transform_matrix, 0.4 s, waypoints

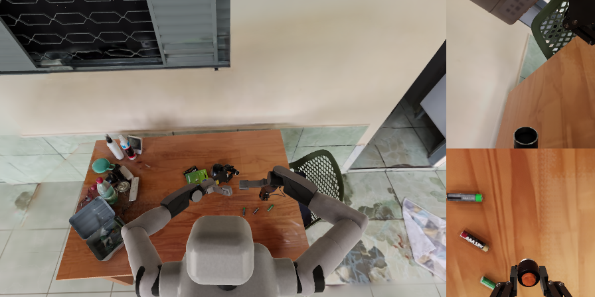R 430 -190 66, 16 10 -98, 98 -11 14, 25. L 563 -39 94, 63 -74 -23, -55 -21 -81, 27. Camera -98 1 1250, 57 0 -82, -2 -100 -2
right matrix: 0.096 0.983 0.155 0.430 0.989 -0.112 0.099 -0.190 0.114 0.144 -0.983 0.066; gripper: 0.025
left matrix: -0.549 -0.546 0.633 0.563 -0.641 -0.212 -0.738 -0.039 0.537 -0.811 -0.234 0.094; gripper: 0.027

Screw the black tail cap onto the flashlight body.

right matrix: -0.025 0.879 0.477 0.474 0.916 -0.170 0.362 -0.115 0.399 0.446 -0.801 0.097; gripper: 0.000
left matrix: -0.549 -0.546 0.633 0.563 -0.641 -0.211 -0.738 -0.039 0.537 -0.811 -0.234 0.094; gripper: 0.000
